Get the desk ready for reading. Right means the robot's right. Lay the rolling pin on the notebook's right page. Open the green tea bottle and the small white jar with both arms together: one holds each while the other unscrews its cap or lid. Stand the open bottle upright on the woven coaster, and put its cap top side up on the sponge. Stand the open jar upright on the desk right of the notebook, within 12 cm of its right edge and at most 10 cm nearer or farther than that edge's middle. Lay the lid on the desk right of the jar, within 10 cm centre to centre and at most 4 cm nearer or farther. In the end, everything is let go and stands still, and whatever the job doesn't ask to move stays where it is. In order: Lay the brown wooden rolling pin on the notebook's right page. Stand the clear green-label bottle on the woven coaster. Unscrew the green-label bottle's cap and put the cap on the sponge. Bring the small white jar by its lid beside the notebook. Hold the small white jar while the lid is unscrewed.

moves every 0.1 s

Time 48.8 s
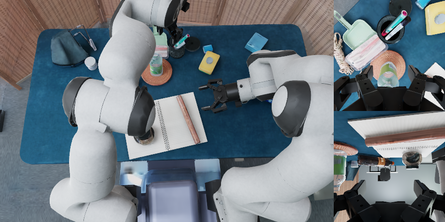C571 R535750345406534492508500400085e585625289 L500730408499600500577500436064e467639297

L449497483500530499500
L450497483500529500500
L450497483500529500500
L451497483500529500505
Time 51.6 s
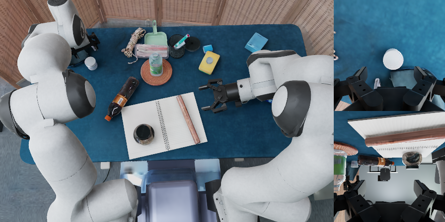C571 R535750345406534492508500400085e585625289 L408756404500600499410500456084e430641299

L496529496501519500500
L498524496500517500500
L500522496500516500500
L500520497500514499500
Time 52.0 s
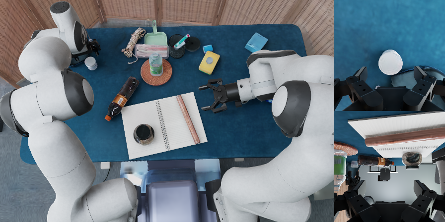C571 R535750345406534492508500400085e585625289 L407764404500600499404499470084e428645302

L500515497501510499500
L500513498501506499500
L501511498501504500500
L501510498
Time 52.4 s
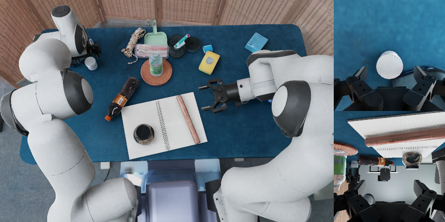C571 R535750345406534492508500400085e585625289 L406768404500600499403500476084e427647303

L502510498
L502511498
L502511498
L502509498
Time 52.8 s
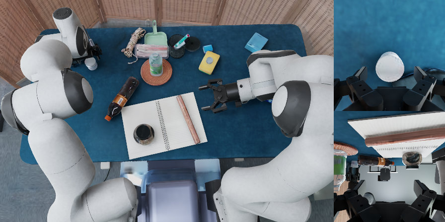C571 R535750345406534492508500400085e585625289 L406770404500600499403500476084e426648303

L502506498
L501503498
L501501498
L501501498
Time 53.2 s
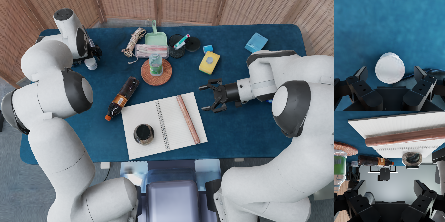C571 R535750345406534492508500400085e585625289 L406771404500600500403500477084e426648304

L501501498
L501501498
L501501497
L501501497
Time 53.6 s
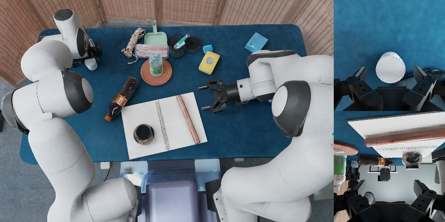C571 R535750345406534492508500400085e585625289 L407772404500600500403500478084e426648304

L501501497
L501500497
L500499498
L500498499
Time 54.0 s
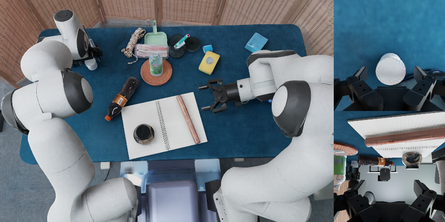C571 R535750345406534492508500400085e585625289 L407772404500600500403500478084e426648304

L500498499
L500498499
L500498499
L500498499
L500498499
L500498499
L500498499
L500498499
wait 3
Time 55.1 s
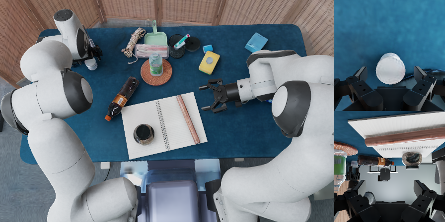C571 R535750345406534492508500400085e585625289 L407772403500600500403500478084e426648303

hold
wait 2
L500500500500499500460
L500500500500499500460
L500500500500500500460
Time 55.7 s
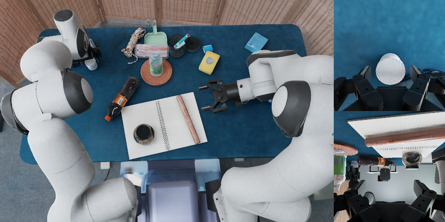C571 R535750345406534492508500400085e585625289 L407772403500600500403500478066e426648303

L500500500500500500460
L500500500500500500460
L500500500500500500460
L500501500500500500460
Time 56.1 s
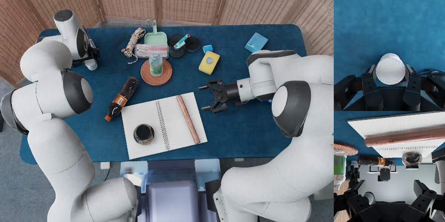C571 R535750345406534492508500400085e585625289 L407771403500600500403500478050e426648303

L500501500500500500460
L500501500500500500460
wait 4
R501501499 L500486500500501500490
R503502498 L501471500500503500490
R503502498 L501466500500504500490
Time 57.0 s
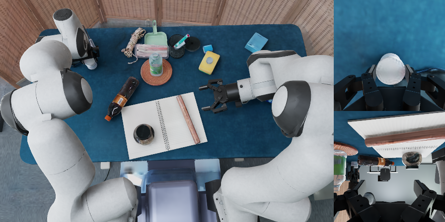C571 R536750345406534492508500400085e585625289 L407769404500600501402500478050e426647302

R504503497 L505456496499506500490
R504503497 L509452492499508499490
R505504496 L513449488498510499490
R504503497 L512459488498508499490
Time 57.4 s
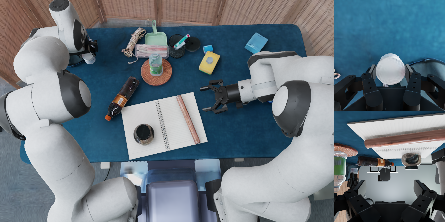C571 R537750344406534492508500400085e586625289 L408757404499600501401500485050e428641298

R505504497 L515460485498508499490
R505504497 L519461484498509499490
R506504496 L523459482498510499490
R505504497 L519466484499508499490
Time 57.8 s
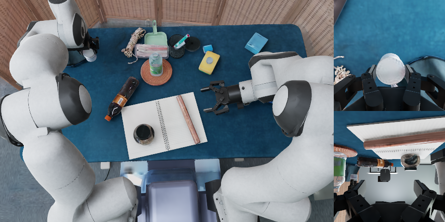C571 R538751343406535492508500400085e586625289 L413746401499600501400499493050e430635293

R506505497 L525470481499508499490
R506505496 L530474477499509499490
R507506496 L536475473499510499490
R506505497 L530480477499508499490
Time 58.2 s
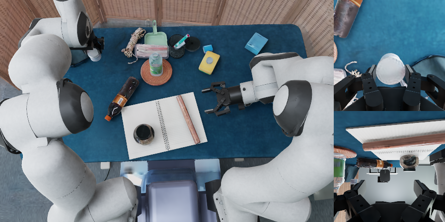C571 R539752342407535492508500400085e586625289 L421739397499600501400499502050e434629287

R507506496 L533482476499508499490
R508507496 L535485474499508499490
R509508496 L541487472499509498490
R508507497 L535489477499507498490
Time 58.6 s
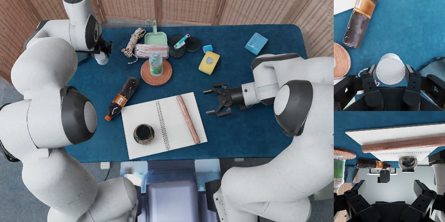C571 R541753341407536492508500400085e587625289 L431736390499600500401499510050e437625282

R508508497 L537490478500508498490
R508508496 L538491478500508498490
R508509495 L542493476501509498490
R507509496 L535494481501507498490
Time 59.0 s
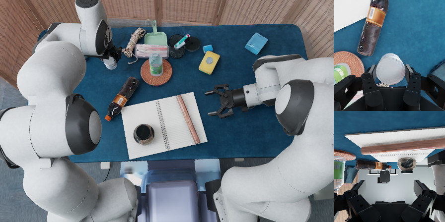C571 R543754340407536492508500400085e587626289 L441736384498600498402499518050e441622277

R507509496 L537494481502507498490
R508509496 L538493480502508498490
R508509496 L542493478502509498490
R507508497 L535493482502507498490
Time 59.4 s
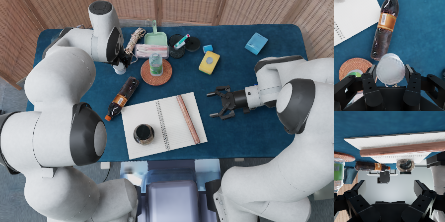C571 R545755339407536492508500400085e588626289 L452736378498600498404499526050e444619273

R507508496 L537493481501507498490
R508508496 L538493481501508497490
R508509495 L542493479501509497490
R507508496 L535493484502507497490
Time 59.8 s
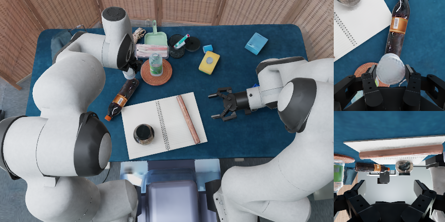C571 R547756338407536492508500400085e589627290 L462736372498600498406499534050e448618269

R507508496 L537493483502507498490
R507508496 L539492482502508498490
R508509495 L543493479502509498490
R507508496 L537492483502507497490
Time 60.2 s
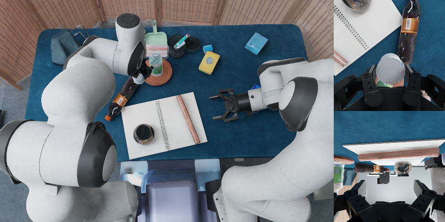C571 R549758336407536492508500400085e590627290 L473736366498600498409499541050e450616265

R507508496500500503500 L538492482502507497490
R507508496500500503500 L538492482501508497490
R507508496500500503500 L542492480501509497490
R506507496499500503500 L536493484501507497490
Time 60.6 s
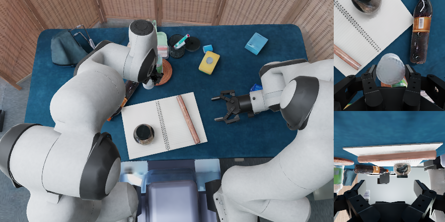C571 R550759335407536493508501400085e591628291 L483736360498600498413499549050e453615261

R506508496499500503500 L538492484501507497490
R506508496499500503500 L540492483502508498490
R507508496500500503500 L544492481502509497490
R506507497500500503500 L538493484502507497490
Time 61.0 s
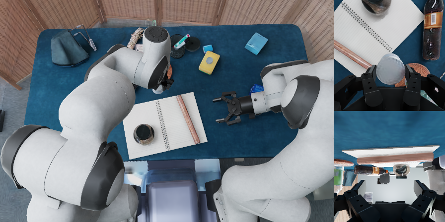C571 R552760334407537493508501400085e592628291 L494736354498600499417499556050e455615259

R506507497500500503500 L539493483501507497490
R505508497499500503500 L540492482501507497490
R505508496499499503500 L544492480501508497490
R505508497499499503500 L538492484501506497490
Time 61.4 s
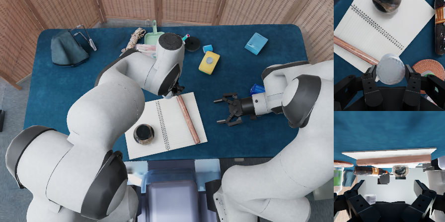C571 R553761333407537493508500400085e593629291 L504736348498600499422499563050e457615257

R505508498499500503500 L540494483501507497490
R505508498500500503500 L541495483501507497490
R506508498500500503500 L545497481501507497490
R505508499500500503500 L539497484501505497490
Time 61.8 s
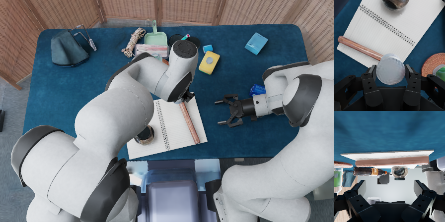C571 R554762332407536493508501400085e594629292 L514736342498600499428499570050e459615256

R505508499499500503500 L540502484500505498490
R505509499499500503500 L542506484500505498490
R505509499499499503500 L546511483500506498490
R504508500 L540510488500505498490
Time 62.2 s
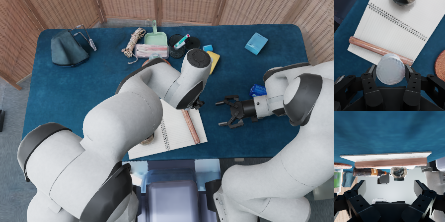C571 R555763331407536493508500400085e594630292 L523738336498600500434499575050e460615257

R504509501 L538518490500505498490
R504509502 L536525493500506498490
R505510502 L537532493500507498490
R504509502 L532527495499505497490
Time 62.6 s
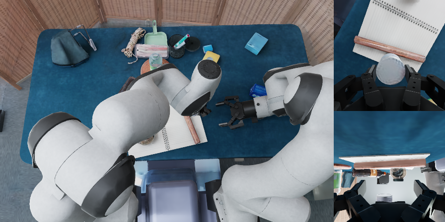C571 R556764331407536492508500400085e595631293 L531745332498600500441498580050e462617262

R504509502 L535529496499505497490
R504509502 L537530499499505497490
R504510502 L542532500500506498490
R504509502 L538526503499504498490
